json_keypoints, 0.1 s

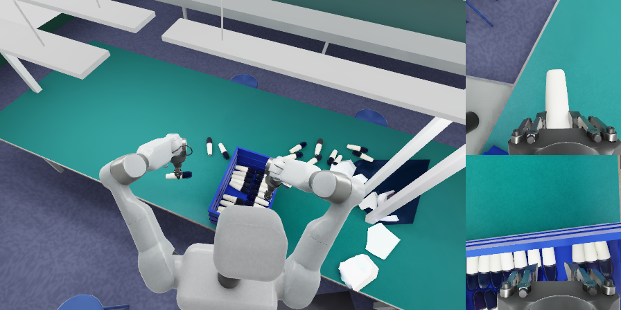R 448 -169 234, 3 2 -100, -93 36 -2, 43. L 516 327 239, -6 9 -99, 97 23 -4, 33. Camera -108 1 1444, 55 3 -83, 9 -100 3
{"right": {"points": [445.0, -170.8, 354.4, 477.7, -180.3, 235.1, 419.3, -157.8, 233.8]}, "left": {"points": [523.9, 316.4, 358.5, 542.2, 333.5, 238.2, 490.6, 321.5, 240.3]}}

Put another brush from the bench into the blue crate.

{"right": {"points": [434.2, -192.1, 365.1, 467.4, -204.3, 246.1, 409.3, -178.9, 244.2]}, "left": {"points": [525.6, 278.3, 374.7, 536.5, 294.1, 254.6, 496.9, 290.6, 257.1]}}
